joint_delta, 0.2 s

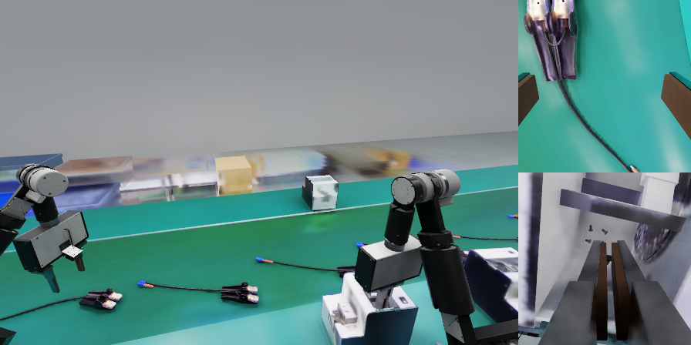R joints 159 -93 -99 -84 15 151 0, 554 -274 140, 2 1 -100, 33 -95 0, 3. L joints -145 -71 115 -90 -44 132 68, 648 524 146, 0 0 -100, -99 17 0, 70. Torso joints 496. Base. Camera 117 -1 626, 94 1 -34, 0 -100 -2

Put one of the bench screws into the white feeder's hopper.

R490502496506499492498497 L500500500500500500500499 B500500500
